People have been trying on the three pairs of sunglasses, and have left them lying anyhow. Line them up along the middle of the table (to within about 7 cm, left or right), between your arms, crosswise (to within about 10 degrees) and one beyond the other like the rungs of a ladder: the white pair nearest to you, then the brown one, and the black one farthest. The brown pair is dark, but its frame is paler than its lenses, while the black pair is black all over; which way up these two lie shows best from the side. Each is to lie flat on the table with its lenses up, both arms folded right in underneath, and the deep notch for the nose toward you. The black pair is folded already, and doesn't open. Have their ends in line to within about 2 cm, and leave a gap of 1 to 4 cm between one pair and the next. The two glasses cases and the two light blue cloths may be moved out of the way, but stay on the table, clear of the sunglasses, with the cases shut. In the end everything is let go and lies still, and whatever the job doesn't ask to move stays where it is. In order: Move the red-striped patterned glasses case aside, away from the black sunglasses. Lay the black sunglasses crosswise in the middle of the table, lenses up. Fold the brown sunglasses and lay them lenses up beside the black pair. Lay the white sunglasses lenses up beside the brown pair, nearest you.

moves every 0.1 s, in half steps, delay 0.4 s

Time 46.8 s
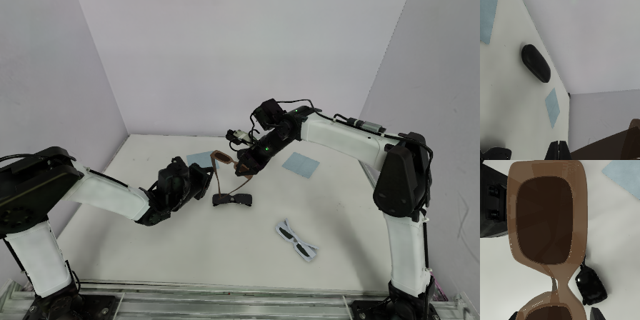C541 R502624380440579510541521589046 L482630389544522587533406507000

L542500489496492505500
L508528471495492509500
L479556452492490510500
L469564455492490512500
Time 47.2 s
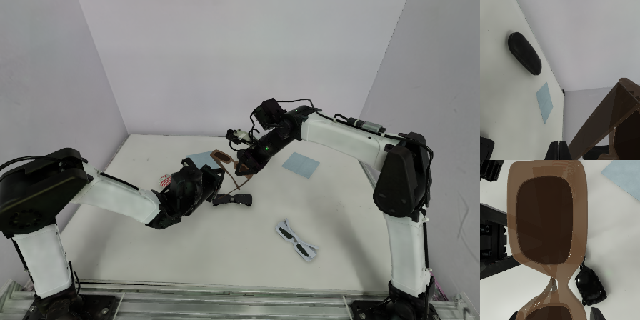C541 R502624381440579510541521589046 L491627385545519587531405504000

L485562448495492509500
L507538450499490502500
L524536438500490500500
L518544449499490502500
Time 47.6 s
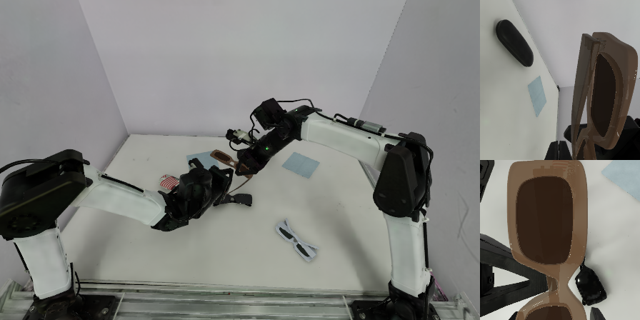C541 R502624381440579510541521589046 L496627380545519587532405504000

L527554465498488506500
L540552478498486506500
L552546480499488504500
L554550502499490504500
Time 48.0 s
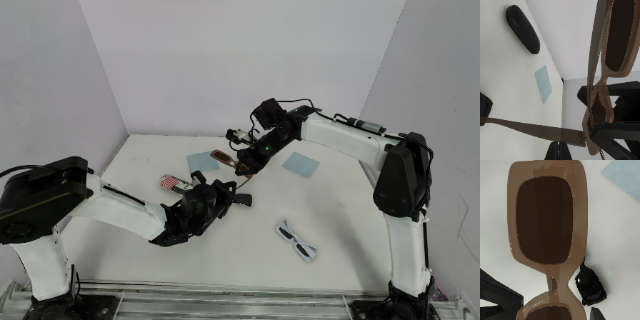C541 R502624381440579510541521589046 L500630368547520586532405504000

L544562526497490508500
L523566555497490509500
L504562565496490511500
L464548566496492511500
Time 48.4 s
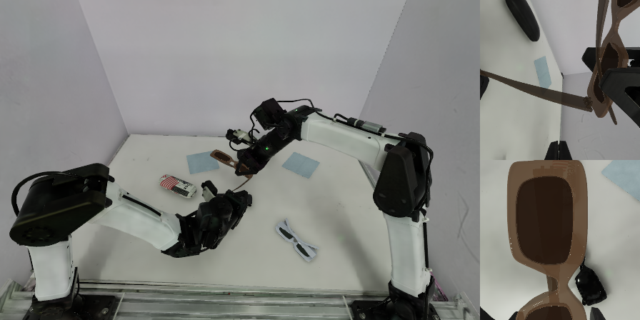C541 R502624381440579510541521589046 L510632364547518587530405504000

L437536558497494509500
L442534539499498510500
L431516533499500510500
L433484533
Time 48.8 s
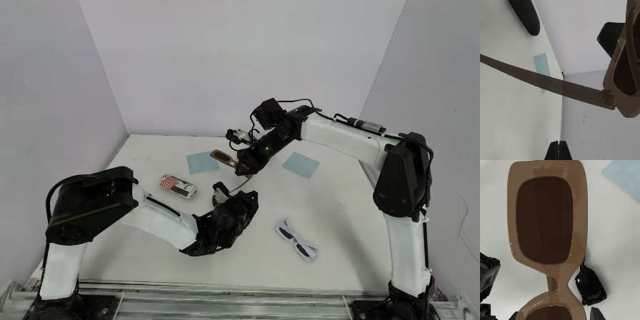C541 R502624381440579510541521589046 L514636370544519588530405505000

L446474527
L447462530
L456466527
L461480520499502508500
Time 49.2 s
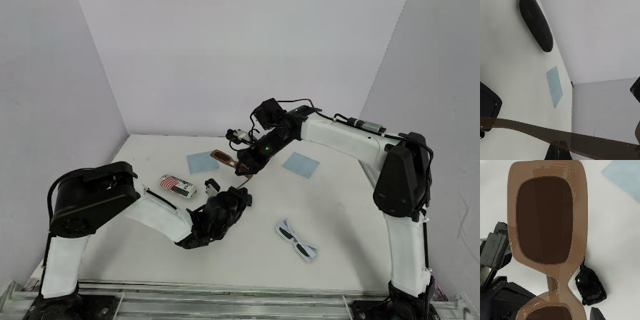C541 R502624381440579510541520589046 L506640376541522588533406508000

L464482519499500510500
L467492516498500512500
L473504510497500514500
L478506509497500514500
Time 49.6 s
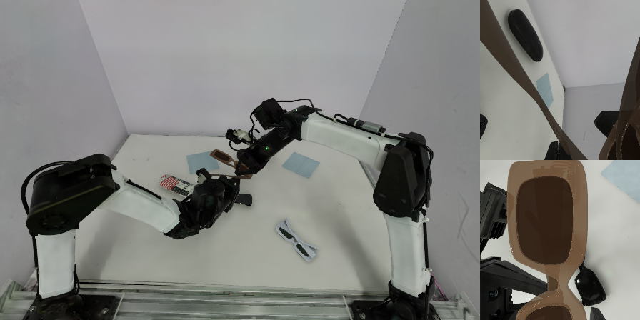C541 R501624381439579510541520589046 L501632381543519588530405506000

L483506507498500512500
L485506505498500512500
L487504506499498510500
L485510505499498508500
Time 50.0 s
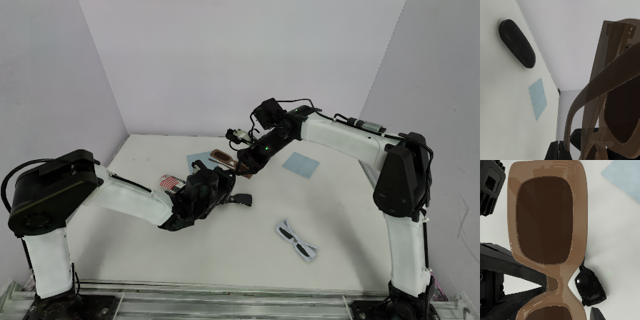C541 R501623381439579510541520589046 L498626383543519589529405506000

L485516505499498508500
L483522505499498508500
L482528504499498508500
L480530503499498508500
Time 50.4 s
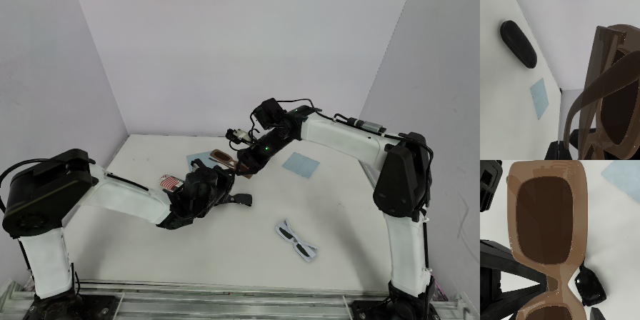C541 R501623381439579510541520589046 L497626383543520588531405507000

L480530503499498508500
L480530503499498508500
L482526504499498508500
L482526504500498506500
L482526504499498508500
L483526505499498508500
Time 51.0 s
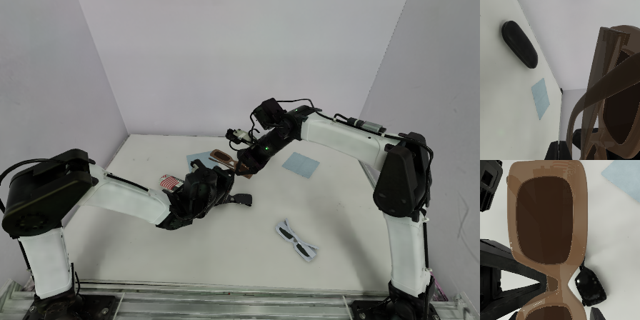C541 R501623381439579510541520589046 L497627383543520588531405507000

L486522504499498508500
L493514502
L498510499
L500508500
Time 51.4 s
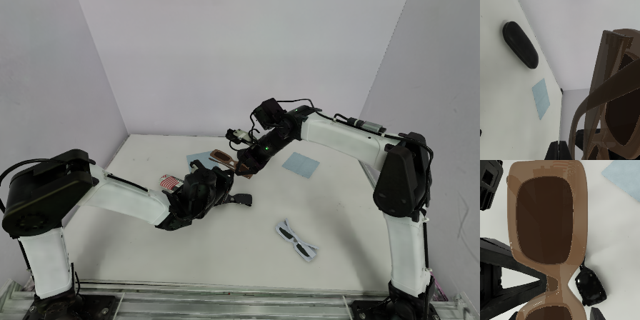C541 R502624381439579510541520589046 L496627383542520588531405507000

L500506500
L500506500
L500508500
L500506500
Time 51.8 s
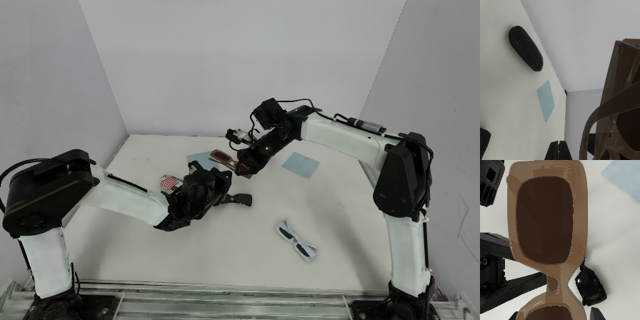C541 R502624381440579510541521589046 L495629383541521588534406507000

L500508500
L500506500
L500506500
L502506501
L502504501
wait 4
L485516482
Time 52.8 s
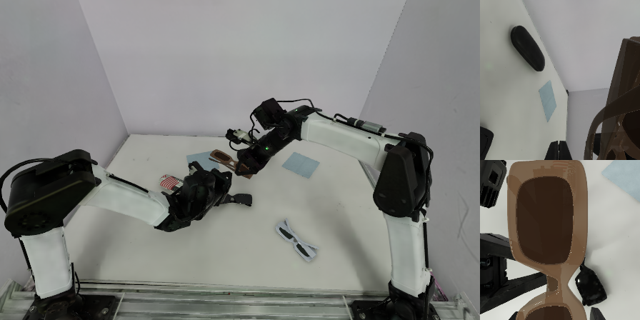C541 R502624381440579510541521589046 L495630383541522588534406507000

L468534463
L456550446
L466526458
R502516494504492495490 L468474459506498489538
R502532488506486489490 L462434459508498484538
R502546482508480484490 L443418452507496486529
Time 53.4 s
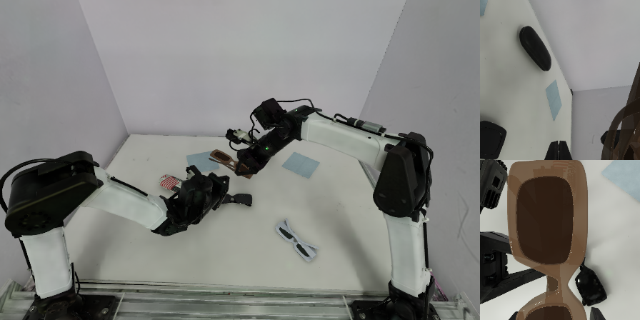C541 R502624381440579510541521589046 L491636381541525588537408509000

R502546482508482484490 L452420462507496486500
R501554479509482482490 L450430461503494491538
R504564478507480479490 L446454455501494498538
R505570479511478476490 L432464446497494503524
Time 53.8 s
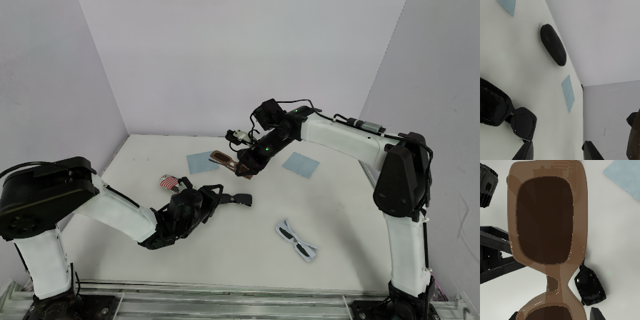C541 R502624380440579509539519590046 L485639374542526587539408509037

R503558486509482480490 L443468456497494501500
R504574482511478474490 L462482476497494501500
R506588477513474471490 L479504488496494505500
R508606471515468465490 L487520493494496506500
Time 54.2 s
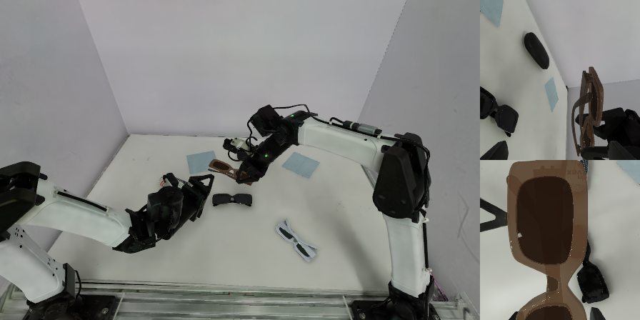C541 R502629377444582506532514594046 L478628368544520588533406505075

R508610471513468464490 L490516492494496504500
R507592481513472471490 L492510493497496503500
R508578490512480477490 L491508495
R508568496511484481490 L493506495
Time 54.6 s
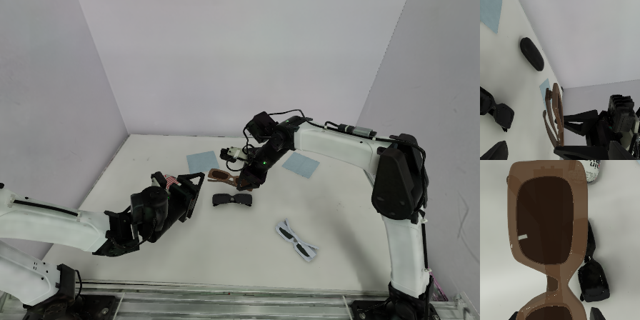C541 R502636373451587505521506598046 L473623364543519588533406504075

R505562498510488484490 L494502498
R500556500509490486490 L496496499
R501554498507490487490 L498494499
R501552498506492489490 L498494499
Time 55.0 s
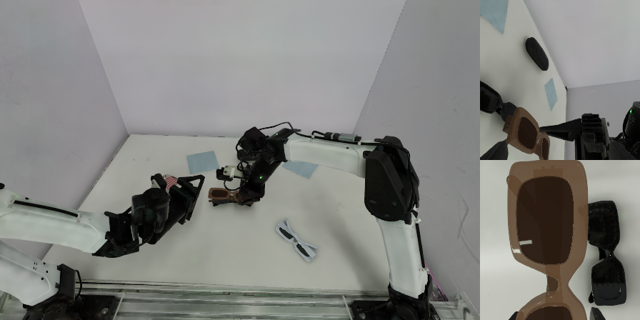C541 R503645369459591503511502599046 L473624364542521588534406506075

R501552498504492489490 L500496500
R501552496504494489490
R501548498504494489490
R501542498503494491490
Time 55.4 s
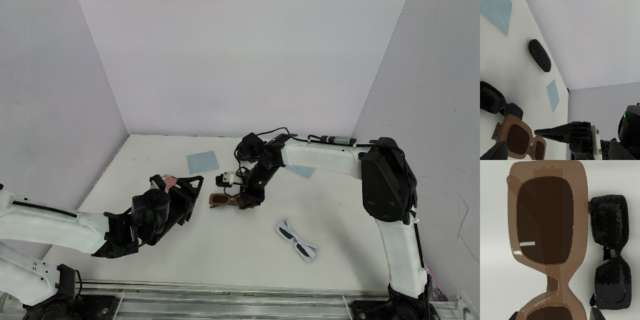C541 R503649369462592504506498600046 L472625363541521589534406507075

R503536499503496491490
R502534501503496491490
R503534499503498491490
R503532499503498492490
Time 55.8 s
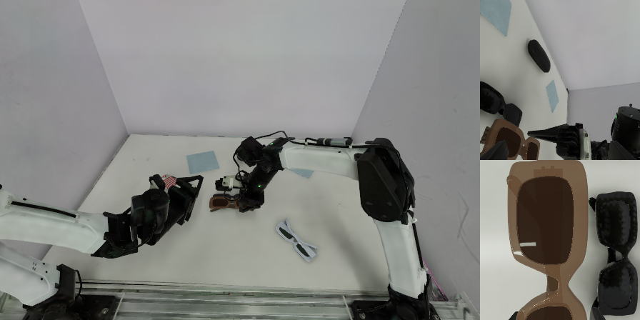C541 R503652368463593504504498600046 L472624363541521589534406507075

R503530499501498492490
R503520499
R501506503
R499496502
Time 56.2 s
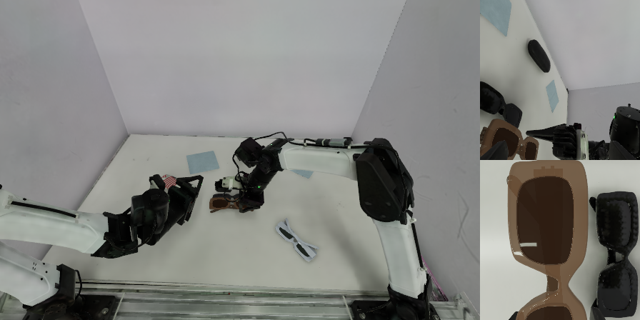C541 R503654368465593504503496600046 L472624363541521589534406507075

R497490501
R497490501
R497490501
R497490501
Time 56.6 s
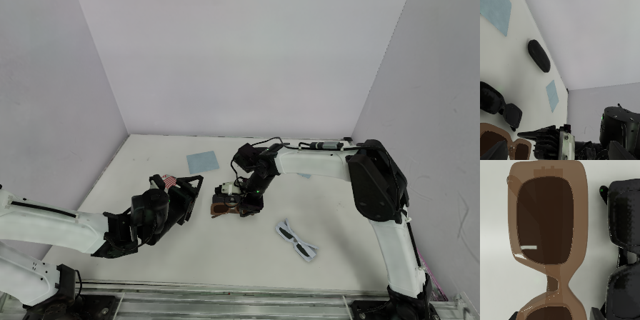C541 R504657368468595504502496600046 L472624363541521589534406507075

R497490501
R497492501
R497492501
R497492501
R496512501503500503490
R496528501
R496542499503502503490
R501548496504502501490
R503548497
R502544501
R501538503
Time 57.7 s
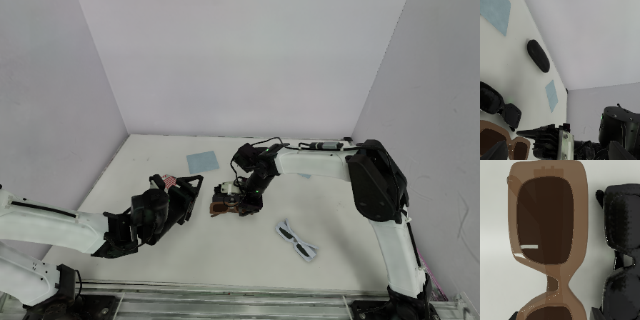C541 R503658369466594505502495600046 L472624363541521589534406506075

R502542501
R507546498
R508552494
R510550495498502495490
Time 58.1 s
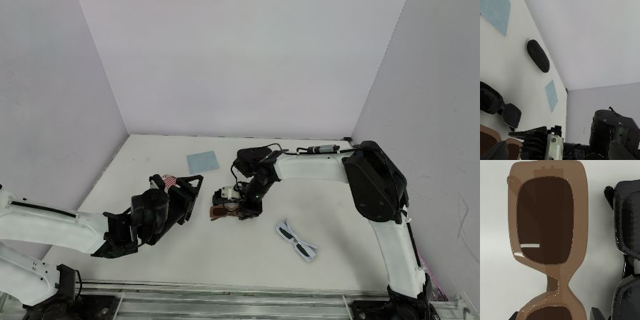C541 R503661368465593507501493600046 L472624363541521589533406506075

R511544493498502495490
R510538495498502495490
R510534495498502495490
R511532493498502495490
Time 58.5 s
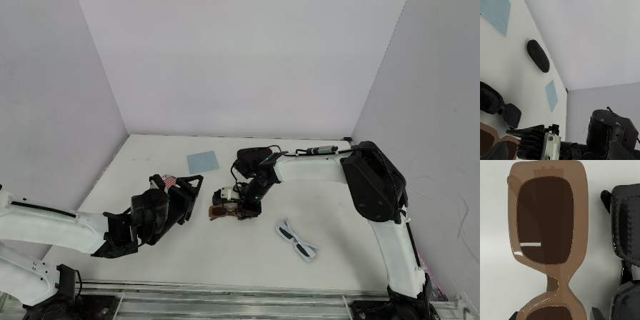C541 R502663369464593508501492600046 L472624363541521589533406506075

R511532493496502494490
R511530493496502494490
R506520496
R503510497
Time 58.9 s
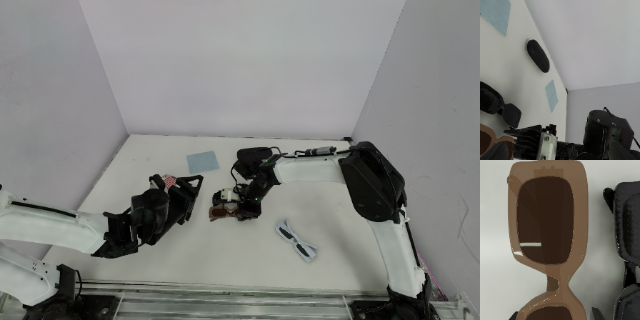C541 R502664369464593508501492600046 L472624363541521589533406506075

hold
hold
hold
R500498500500500500517
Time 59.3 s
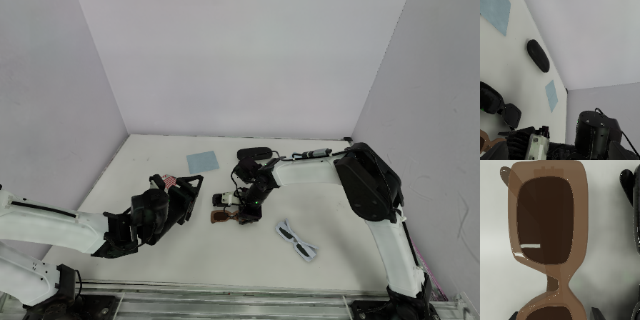C541 R503668368466594507501493600046 L472624363541521589533406506075

R500498500500500500517
R500498500500500500515
hold
hold
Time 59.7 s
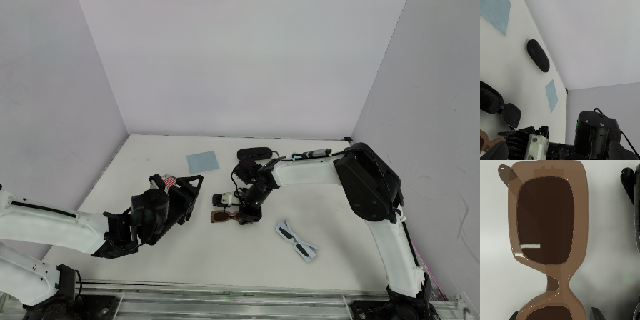C541 R503668368466594507502493600047 L472624363541521589533406506075

hold
R507484498
R511468498
R525432494
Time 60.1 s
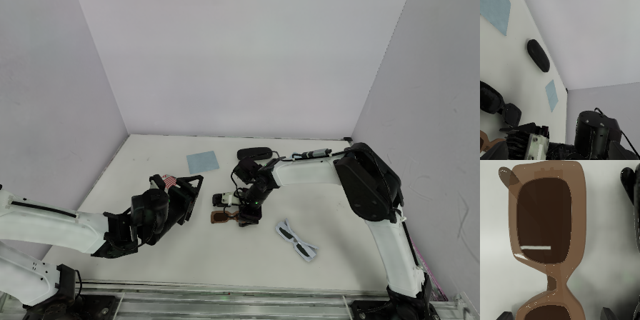C541 R503668368466594507502494600062 L472624363541521589534406506075

R539398493
R556390486496514499500
R566398481493528495500
R579426475489542490496
R591456471483550483500
R597468471480556480494
R597464473481558483500
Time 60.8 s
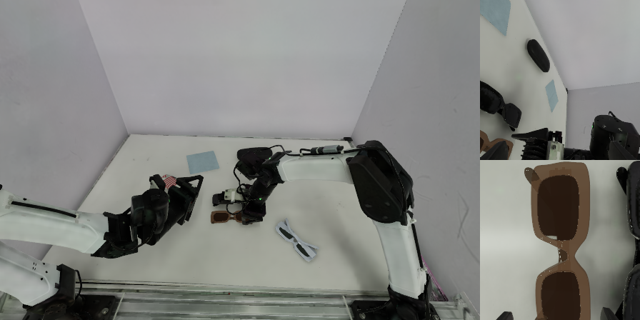C541 R507657365467594507504494600062 L472624363541521589534406506075

R594456474483558483495
R595454472483558483500
R593454471483558483500
R594458468483558483500
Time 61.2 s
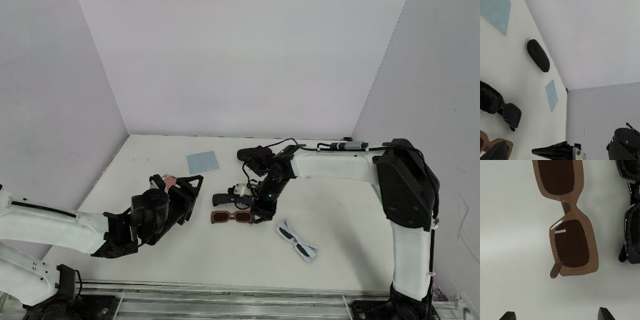C541 R516654361475597505523501597057 L472624363541521589534406506075

R592462467483556483495
R583466468485550484495
R573468473486542486500
R555476481489530490500
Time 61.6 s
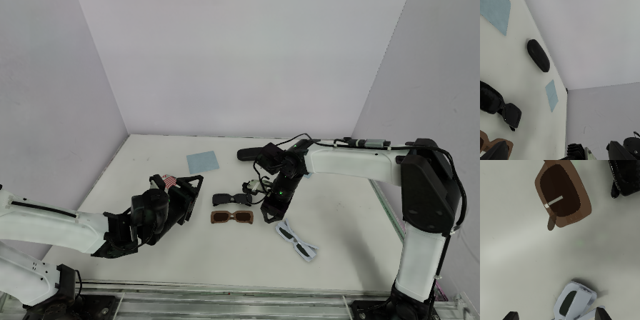C541 R528648356484599502550506586053 L472624363541521589534406506075

R550480484491526490500
R546480484493522491500
R545478486494522492500
R543476488494520494500
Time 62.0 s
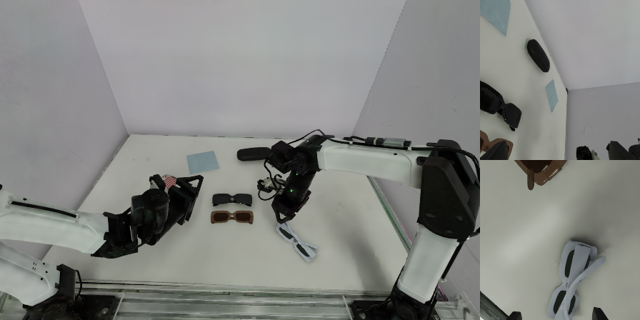C541 R536645353489599499565508576049 L472624363541521589534406506075

R542478489496518494500
R541480487496518494500
R541480487494518494500
R536480489496514494500
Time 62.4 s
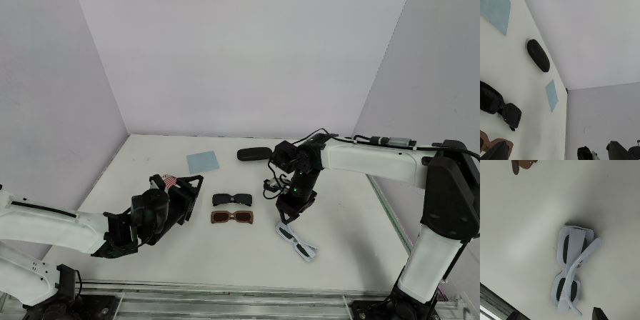C541 R539644351492600497572508569049 L472624363541521589534406506075

R530482494498510495500
R525484494499508497500
R523484495499506497500
R520484497
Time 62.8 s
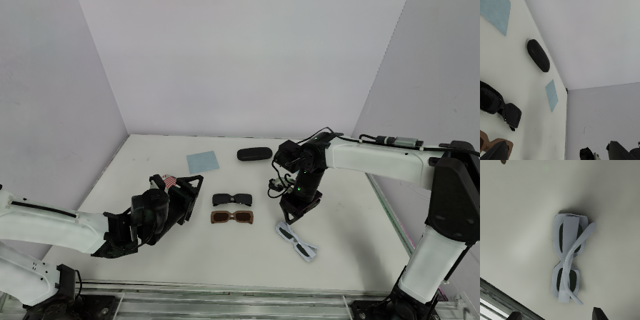C541 R542643350493600495576508564049 L472624363541521589534406506075

R520484497
R518486498
R511490498
R506496500
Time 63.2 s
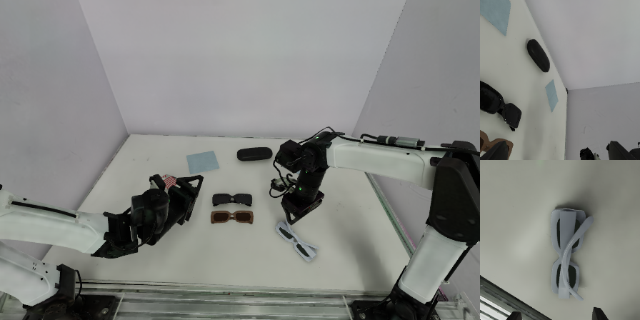C541 R543643350494600494578508562049 L472624363541521589534406506075

R502500501
hold
hold
R497502503
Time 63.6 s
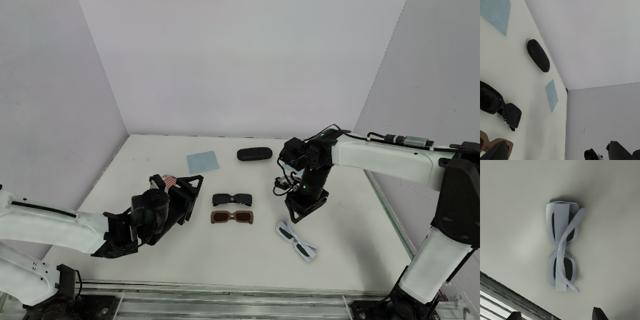C541 R546641349495600494579508561049 L472624363541521589534406506075

R497502503
R497502503
R497502503
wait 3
R502530494503502497500
R509558486507504492500
R511568481506504489500
R507572486506504494500
R490562499510502501500
R487564502509500505500
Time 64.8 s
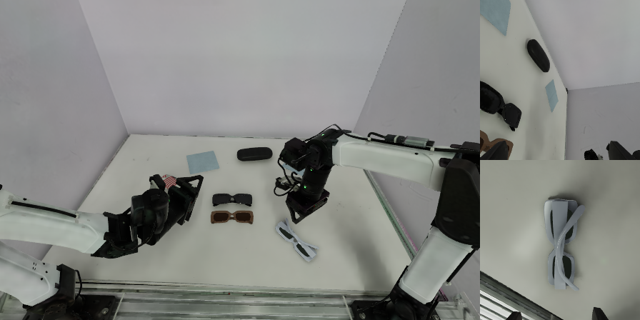C541 R547642349496600494580507560049 L472624363541521589534406506075

R487558502507500505500
R485552501
R485548499
R488542498
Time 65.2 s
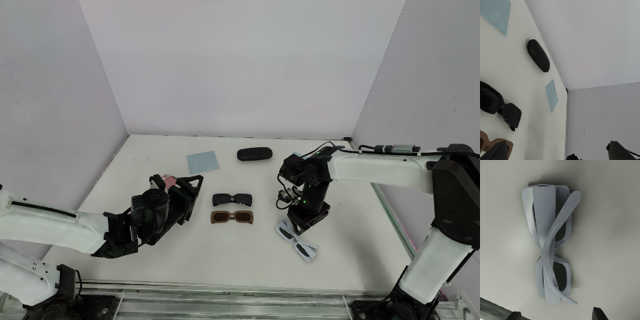C541 R550654346500600495582503558049 L472624363541521589534406506075

R491536495
R492530493
R494530492
R495530490
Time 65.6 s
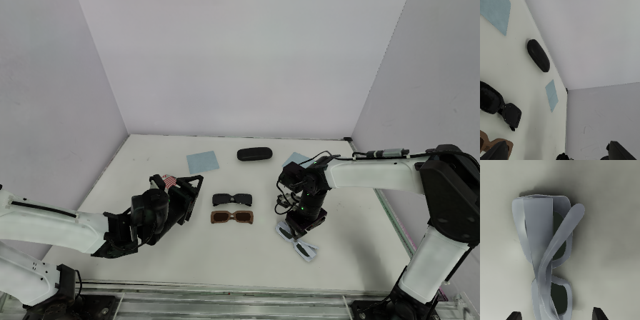C541 R549659347499600497582503557049 L472624363541521589534406506075

R495532490
R496526488
R495520490
R497514490
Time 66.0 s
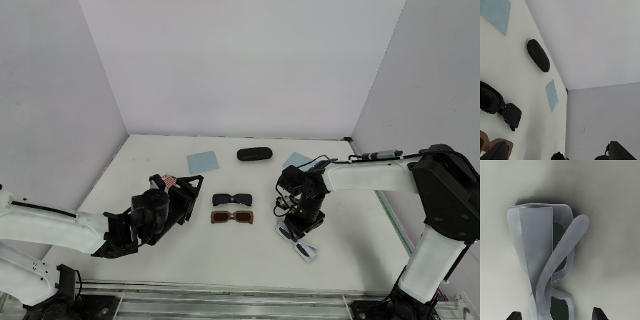C541 R548662348498600498582503557049 L472624363541521589534406506075

R498512489
R498512487
R498512487
R500510489
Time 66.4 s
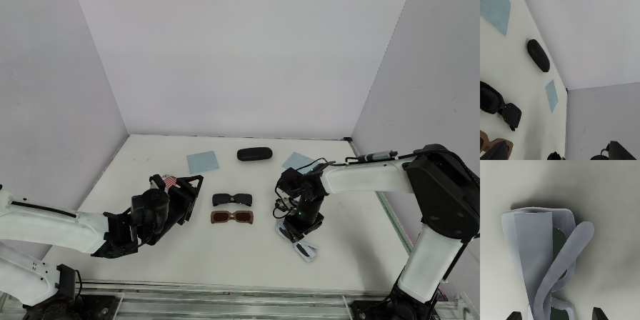C541 R548665348498600498582503557049 L472624363541521589534406506075

R500508494
R501504498
hold
hold
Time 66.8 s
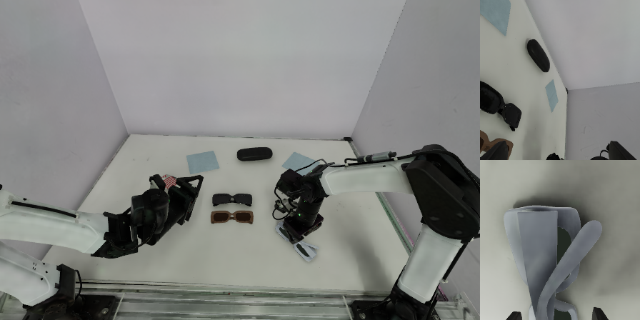C541 R548665347498600498581503558049 L472624363541521589534406506075

hold
R500500500498498499460
R500500500498500499460
R500500500500498500473
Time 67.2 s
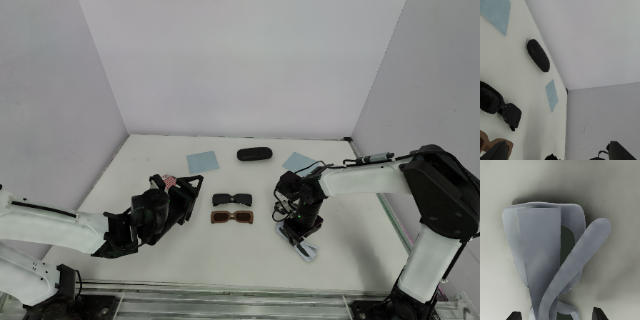C541 R548666346499600497581503558049 L472624363541521589534406506075

hold
hold
hold
R500476500500500500504
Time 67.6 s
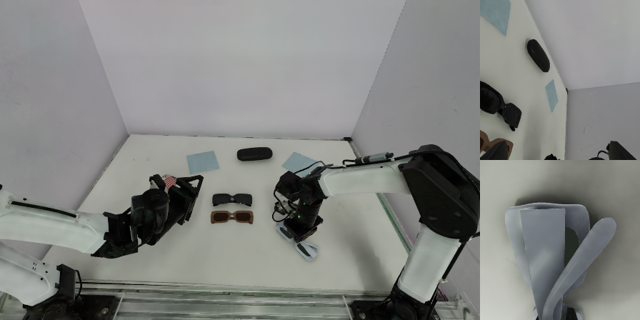C541 R548666346499600497581502558011 L472624363541521589534406506075

R500454500
R492424504510496501500
R485398507522490504500
R485404507523490506500
R482410509534486506500
R483424513540484506500
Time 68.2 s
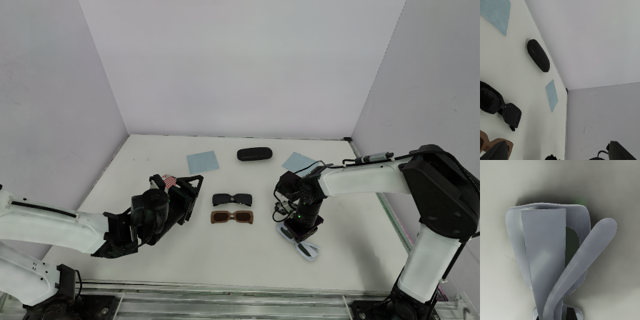C541 R548665346500600496581502558011 L472624363541521589534406506075

R478430513549482505500
R476428515553480506500
R476432521557480507500
R474434525559480508500
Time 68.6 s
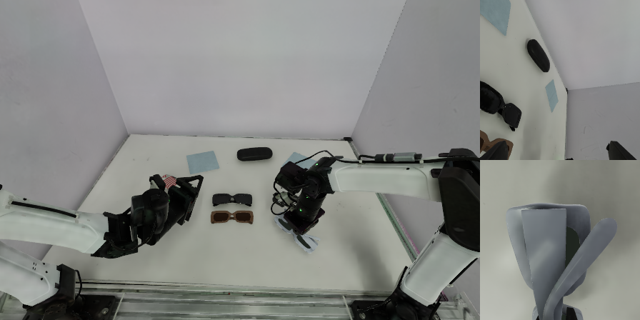C541 R545654346498600507578497563011 L472624363541521589534406506075

R473434529561480509500 L510486497494514500500
R470432530562480509500 L518472496487528500500
R467426533564480512500 L527458490481542500500
R466424535566480513500 L532436492478548496500
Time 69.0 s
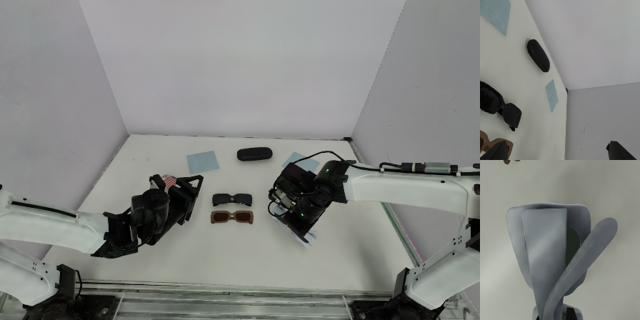C541 R542645346494596528570484570011 L472624363541521589534406506075

R465420534565480515500 L541434487478554496500
R463418533565480515500 L543446479475558499500
R461414531567480515500 L541458474473560503500
R461410531566480517500 L540456470473560503500
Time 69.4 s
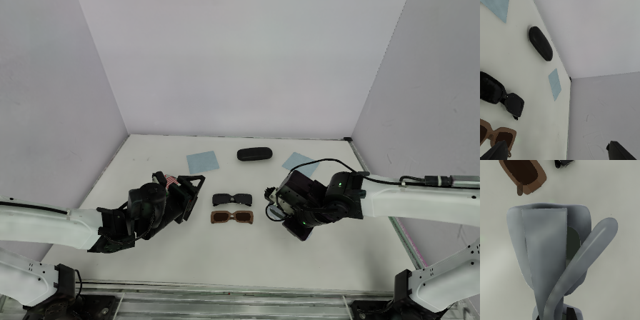C541 R538639346487586549561468572011 L474622363550526582535407508075

R462408529566480517500 L539448469476560502500
R460402530567480520500 L537446467477562500500
R458398528567480520500 L537452467476562502500
R457396525567480522500 L535460466475562504500
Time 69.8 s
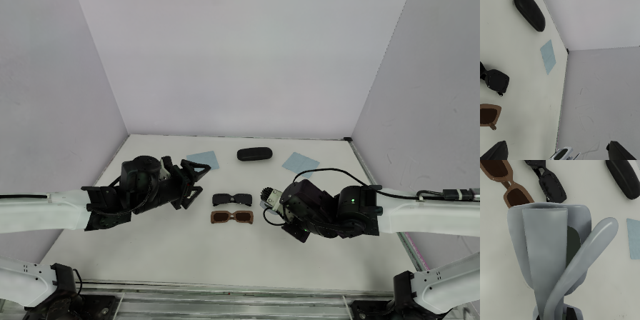C541 R534632348477571567552451570011 L478615364567534565535407512075

R458392521567480522500 L534458465475562504500
R459388519566480523500 L532452465476562502500
R460384518567478526500 L528450463475562499500
R461380514567478528500 L526450463475562499500
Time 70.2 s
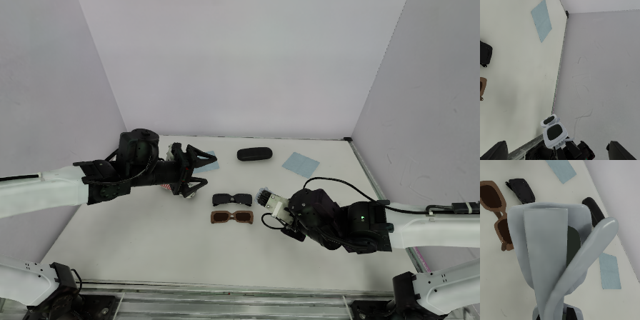C541 R530626350466551579544435562011 L483607363581539543537408513075

R462378512567476528500 L523452459475560499500
R461380509565474527500 L521450459475560499500
R461384507565472525500 L517450457473560499500
R468384508565474525500 L515448459473560499500
